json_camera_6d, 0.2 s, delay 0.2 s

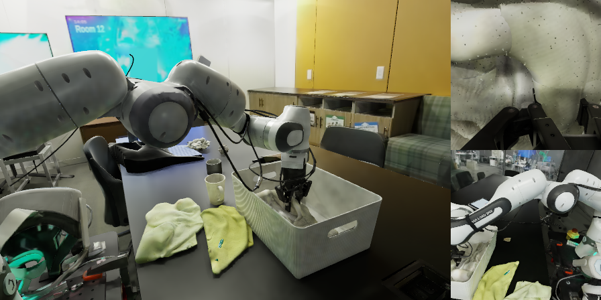R 234 197 859, 4 96 29, 92 -15 37, 35. Camera 517, -6 -95 -30
{"arm": {"position": [0.234, 0.197, 0.859], "rotation": [-0.401, -0.253, 0.881, 0.915, -0.155, 0.372], "gripper": 0.035}}

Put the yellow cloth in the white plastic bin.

{"arm": {"position": [0.239, 0.186, 0.861], "rotation": [-0.407, -0.256, 0.877, 0.912, -0.168, 0.374], "gripper": 0.070}}
